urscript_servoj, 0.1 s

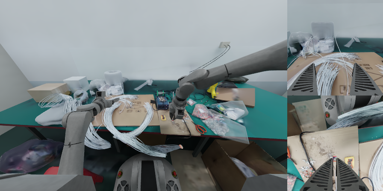R joints 55 -49 -143 -119 -15 10 54, 352 -209 86, 26 -5 -97, 20 98 0, 9. L joints 72 6 -13 -135 -4 64 -10, 499 318 181, 94 1 -35, 1 -100 0, 118. Base. Camera -119 23 573, 86 1 -50, 0 -100 -1
servoj([0.9610, -0.8583, -2.4876, -2.0783, -0.2633, 0.1739, 0.9362]) # right
rq_move(236) # right
servoj([1.2640, 0.1070, -0.2261, -2.3607, -0.0695, 1.1152, -0.1787]) # left
rq_move(3) # left
set_base([0.000, 0.000, 0.0000])

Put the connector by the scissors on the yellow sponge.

servoj([0.9144, -0.7794, -2.4443, -1.9817, -0.2732, 0.2554, 0.8881]) # right
rq_move(251) # right
set_base([0.000, 0.000, 0.0007])
